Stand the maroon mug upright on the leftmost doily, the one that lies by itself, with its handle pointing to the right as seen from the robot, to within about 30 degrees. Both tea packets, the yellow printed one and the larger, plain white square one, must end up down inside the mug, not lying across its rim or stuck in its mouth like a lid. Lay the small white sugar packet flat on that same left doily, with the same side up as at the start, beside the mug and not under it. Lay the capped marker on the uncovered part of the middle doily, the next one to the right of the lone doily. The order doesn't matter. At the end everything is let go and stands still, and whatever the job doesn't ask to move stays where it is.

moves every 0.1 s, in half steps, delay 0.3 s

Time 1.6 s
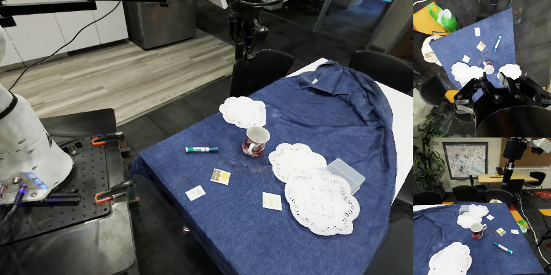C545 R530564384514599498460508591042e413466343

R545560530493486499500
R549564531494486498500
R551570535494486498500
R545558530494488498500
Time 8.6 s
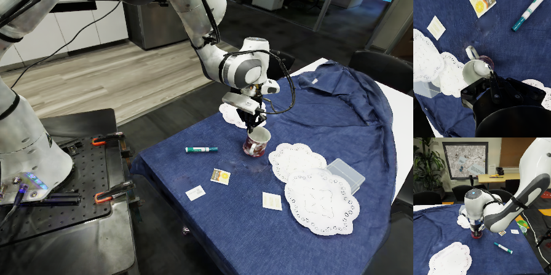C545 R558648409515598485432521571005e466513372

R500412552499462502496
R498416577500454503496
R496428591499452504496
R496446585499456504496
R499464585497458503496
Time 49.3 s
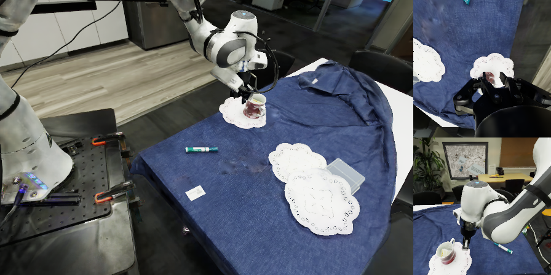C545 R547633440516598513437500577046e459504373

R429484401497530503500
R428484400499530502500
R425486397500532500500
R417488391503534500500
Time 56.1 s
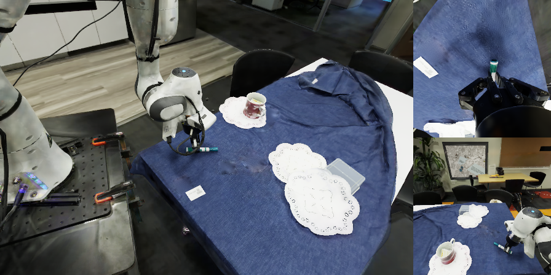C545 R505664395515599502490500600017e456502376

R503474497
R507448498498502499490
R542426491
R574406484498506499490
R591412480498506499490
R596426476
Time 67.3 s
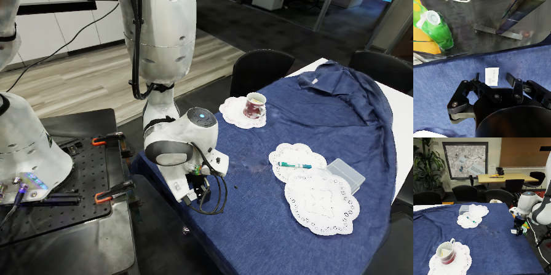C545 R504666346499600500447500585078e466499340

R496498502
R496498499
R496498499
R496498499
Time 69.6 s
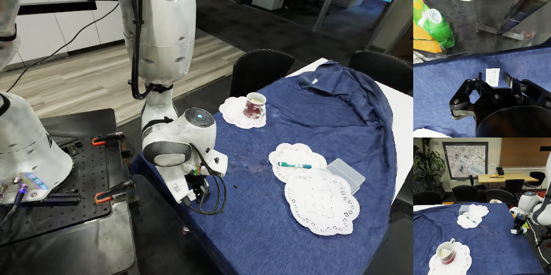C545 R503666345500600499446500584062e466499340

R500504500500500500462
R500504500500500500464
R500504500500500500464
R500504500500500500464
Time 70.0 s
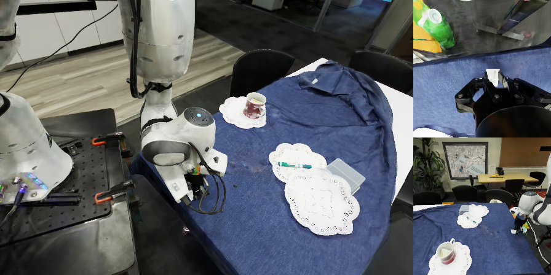C545 R503666345500600499446500584037e465499340

R500504500
R500504500
R500504500
R500504500
R500504500
R500504500
R500504500
R500504500
R500504500
hold
R505476507
R507450514500502500490
R517438538500504500490
R527430564502506501490
R527430586500508503490
R517444572500508503490
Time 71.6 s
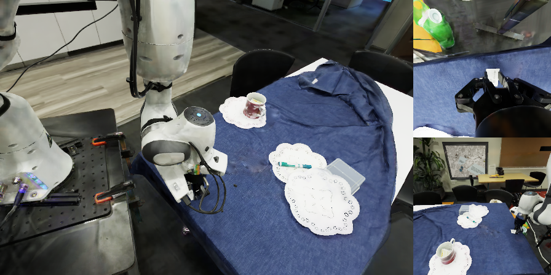C545 R504665346501600500446501584037e465498341

R522456573500508503490
R525466576500508506490
R534470584500510506490
R531474571499508504490
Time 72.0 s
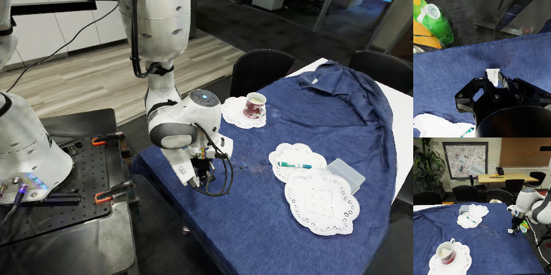C545 R508658355502600500447501585037e461494345

R535476577499508504490
R534480581499508504490
R537482589499510504490
R532488574499510504490
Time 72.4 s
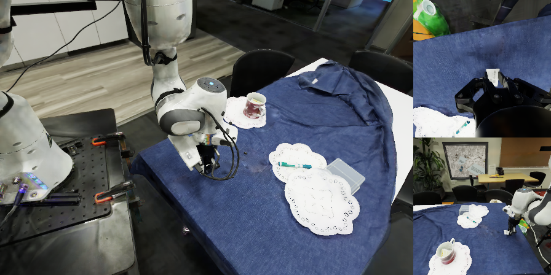C545 R512655366502600501448501585037e460493350

R533492578499510504490
R537496581499508504490
R540496589499510504490
R535498574499508504490
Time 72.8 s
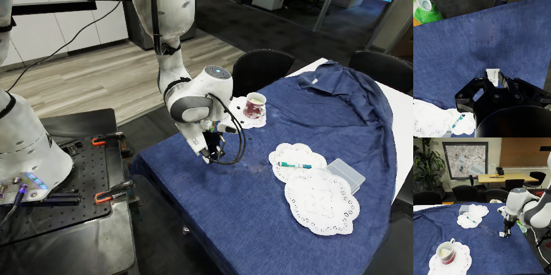C545 R516653377503600501449501586037e459493355

R536498578499508504490
R537498581499508504490
R543496589499510504490
R536496575499510504490
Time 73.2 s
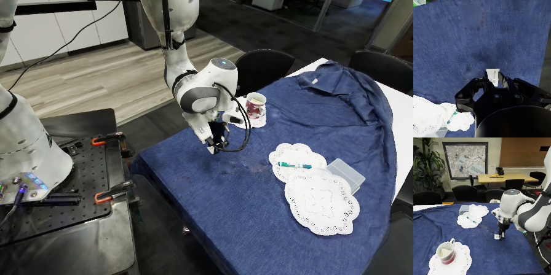C545 R521653388503600501451501587037e459496360

R536496578499510504490
R538496582499510504490
R543496589499510504490
R536496575499508504490
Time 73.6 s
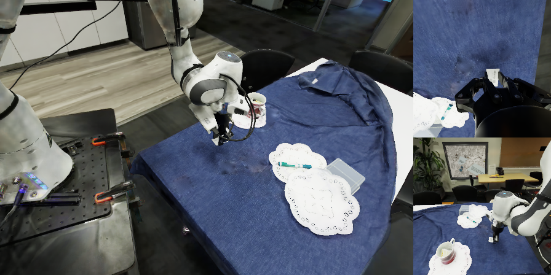C545 R526653400503600501452500588037e460500366

R536496578499508504490
R538498582499510504490
R543496589499510504490
R536496572499510504490
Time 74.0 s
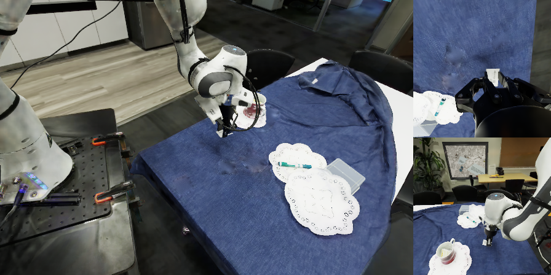C545 R530653410503600502454500589037e461503370

R538498576499510504490
R538500579497510503490
R543500586497510503490
R546502594497510503490
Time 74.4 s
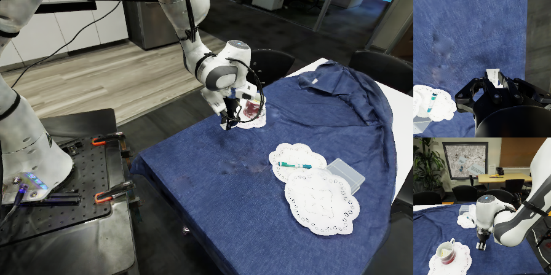C545 R535653421503600502455499589037e461508374

R549506597497510503490
R547508590497510503490
R547516584497510503490
R545520574497510503490
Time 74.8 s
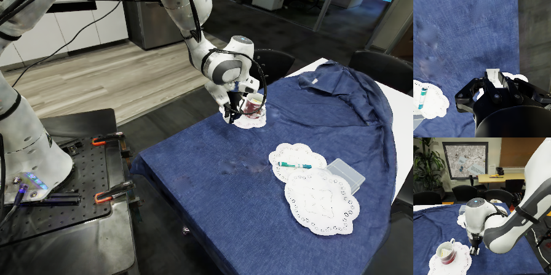C545 R539653433503600503457499590037e462514379

R543520567499510502490
R537516549499510502490
R530518536497510500490
R523518525496510502490
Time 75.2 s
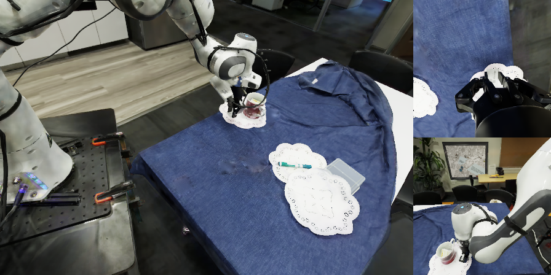C545 R544656445503600503458499591037e463524383

R520518517496510502490
R517514514496508502490
R515508510496508502490
R512504505496508502490
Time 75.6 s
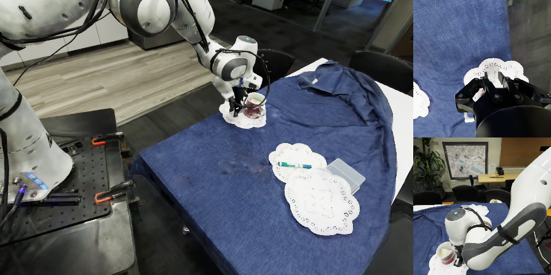C545 R547660450503600504460498591037e464533386

R512504502496508502490
R510504501496508502490
R508506499496506502490
R508502499496506502490
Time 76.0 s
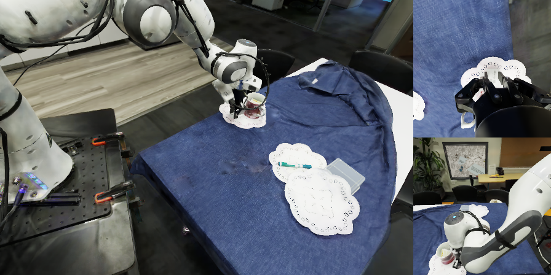C545 R547663452504600504460498592037e464537386

R508496499496506502490
R508492499496506502490
R507492498496506502490
R504492498496506502490
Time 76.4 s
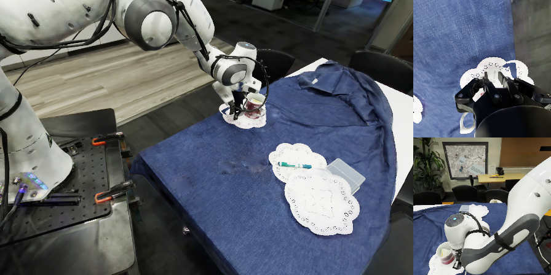C545 R548665452504600504460498592037e464539386

R504492498497506503490
R503492500
R503494500
hold
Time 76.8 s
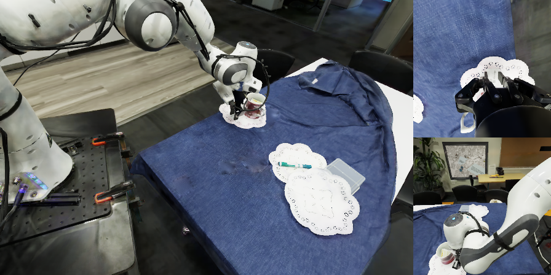C545 R548665452503600503461499592037e464540387

hold
hold
hold
hold
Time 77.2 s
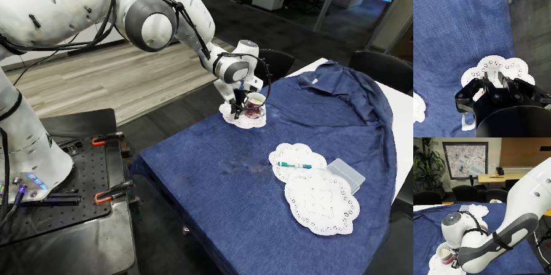C545 R549664452503600502463499593037e464541387

hold
R500500500500500500518
R500498500500500500518
R500498500500500500518
R500498500500500500512
R500472500
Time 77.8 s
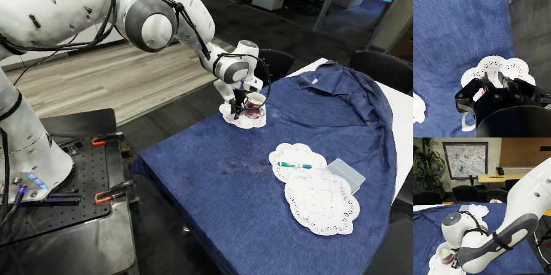C545 R549664452503600502463499593040e464541387

R500444500
R498410499
R492382494
R482372487497500503534
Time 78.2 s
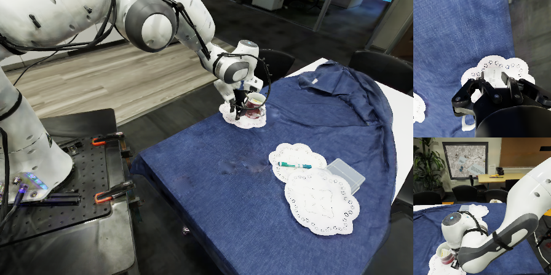C545 R549664452503600502463499593055e464540387

R471370478497500503534
R464390472497500503532
R459408468497500503523
R461442469496500505514
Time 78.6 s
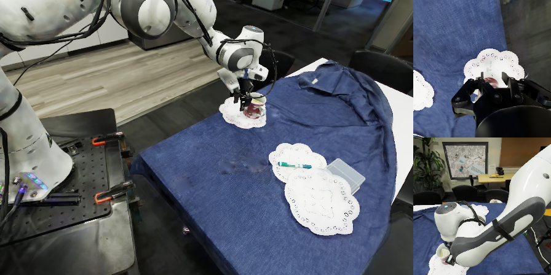C545 R552647454504600503463499593066e463531386

R465468473496500505505
R470488477
R474496481
R479498485
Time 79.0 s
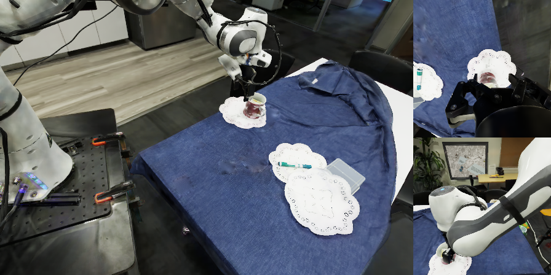C545 R550637453504600503463499593089e461521384

R482494487
R486492488
R489494491
R492498494
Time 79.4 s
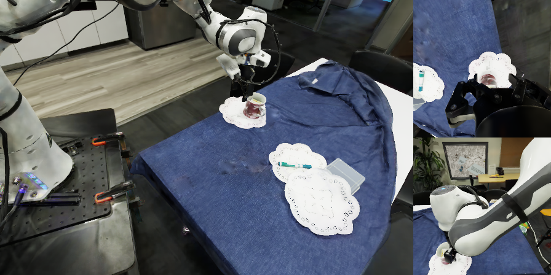C545 R548636451503600502463499593089e461519384

R497502497
R500504500
R505504504
R505504504
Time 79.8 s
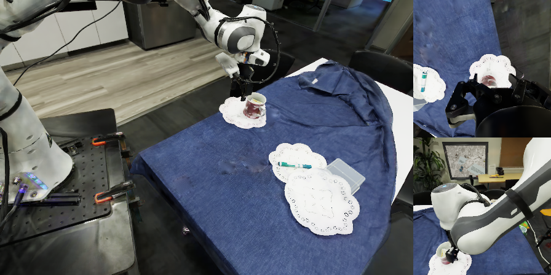C545 R546635450502600501463500593089e460517383

R505502504
R505502504
R503502503
R503502503
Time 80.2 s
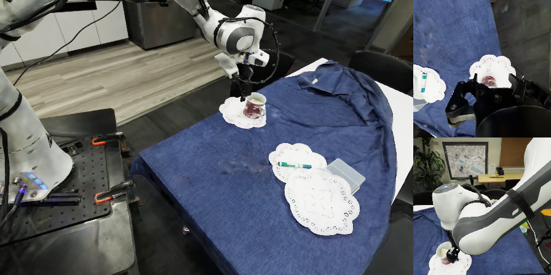C545 R546635450502600501463500593089e460516383

R503502503
R503502503
R503502503
R503502503
R503502503
R503502503
R503502503
R503502503
R503502503
R503502503
R503502503
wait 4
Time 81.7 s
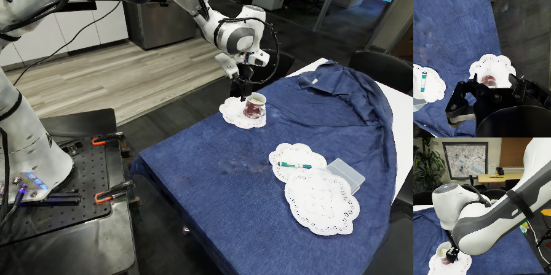C545 R546635450503600502463500593089e460516383

hold
hold
hold
hold
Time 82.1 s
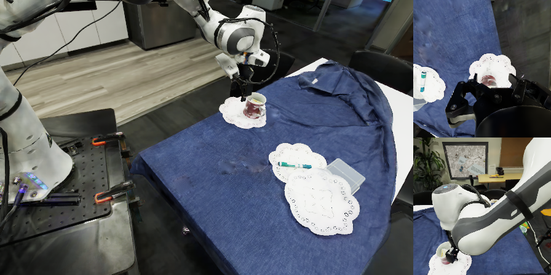C545 R547636450503600502463500593089e460517384

done
